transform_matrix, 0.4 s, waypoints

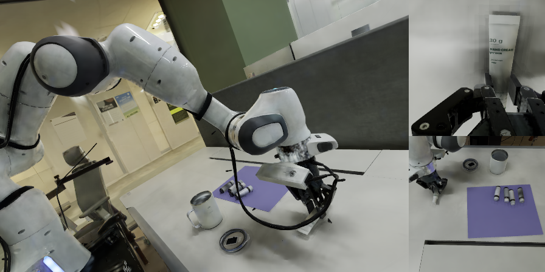R 584 -352 25, 1 -1 -100, 6 100 -1, 25. Camera 169 -671 429, 49 85 -19, 76 -53 -39
matrix: -0.998 0.060 0.006 0.584 0.060 0.998 -0.006 -0.352 -0.006 -0.006 -1.000 0.025; gripper: 0.025

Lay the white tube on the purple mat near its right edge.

matrix: -0.999 0.052 0.001 0.593 0.052 0.999 0.002 -0.323 -0.001 0.002 -1.000 0.073; gripper: 0.000
